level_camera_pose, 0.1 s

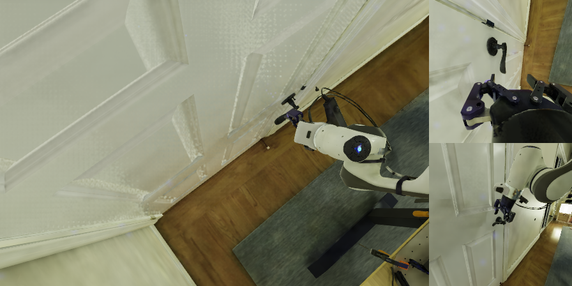R 272 1134 274, -27 88 38, 51 47 -72, 87. Camera 1284, 0 98 19, 100 0 0
R568783318473588538551547428087

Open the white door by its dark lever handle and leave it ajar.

R565782320470587540552550431087
